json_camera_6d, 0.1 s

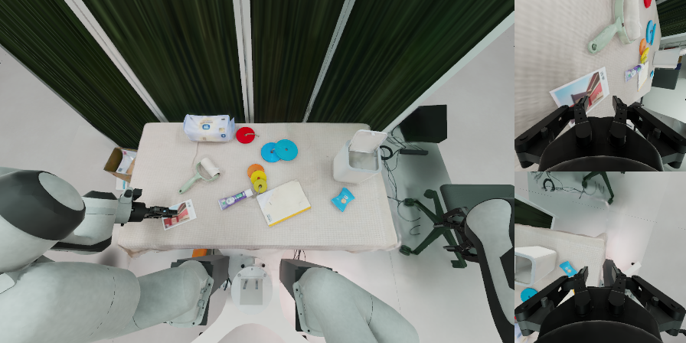R 537 185 560, 0 37 93, 17 92 -36, 50. L -365 179 831, 72 20 67, 69 -33 -65, 50. Camera 889, 0 -36 -93
{"right": {"position": [0.537, 0.185, 0.560], "rotation": [0.986, -0.157, 0.061, 0.168, 0.916, -0.364], "gripper": 0.050}, "left": {"position": [-0.365, 0.179, 0.831], "rotation": [-0.090, -0.925, 0.370, 0.688, -0.326, -0.648], "gripper": 0.050}}

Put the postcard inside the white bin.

{"right": {"position": [0.537, 0.185, 0.560], "rotation": [0.986, -0.156, 0.061, 0.167, 0.917, -0.363], "gripper": 0.050}, "left": {"position": [-0.332, 0.181, 0.830], "rotation": [-0.105, -0.923, 0.369, 0.692, -0.334, -0.640], "gripper": 0.050}}
